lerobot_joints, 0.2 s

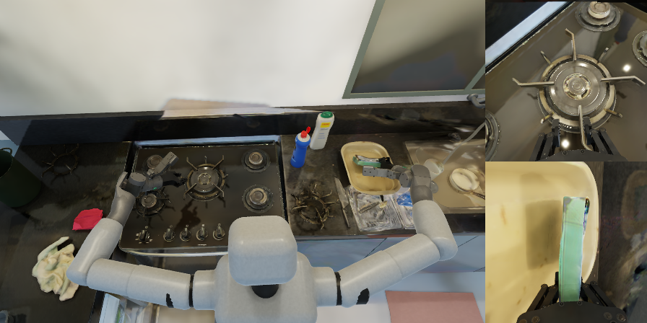R joints -78 111 45 -56 18 -20 17, 579 -562 79, 73 8 -68, 68 -1 73, 15. L joints -82 78 92 -90 -65 27 -36, 512 328 106, 53 -50 -68, -69 -73 0, 31. Camera -156 37 1229, 55 2 -83, -1 -100 -2
{"right_j1.pos": -78.2, "right_j2.pos": 111.3, "right_j3.pos": 45.2, "right_j4.pos": -55.9, "right_j5.pos": 18.2, "right_j6.pos": -20.4, "right_j7.pos": 17.5, "right_grip.pos": 21, "left_j1.pos": -82.4, "left_j2.pos": 77.7, "left_j3.pos": 91.7, "left_j4.pos": -90.0, "left_j5.pos": -64.9, "left_j6.pos": 27.5, "left_j7.pos": -35.9, "left_grip.pos": 43}

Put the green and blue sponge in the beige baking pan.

{"right_j1.pos": -79.9, "right_j2.pos": 112.1, "right_j3.pos": 45.0, "right_j4.pos": -54.9, "right_j5.pos": 18.7, "right_j6.pos": -20.8, "right_j7.pos": 16.3, "right_grip.pos": 0, "left_j1.pos": -82.4, "left_j2.pos": 77.7, "left_j3.pos": 91.7, "left_j4.pos": -90.0, "left_j5.pos": -64.9, "left_j6.pos": 27.5, "left_j7.pos": -35.9, "left_grip.pos": 45}
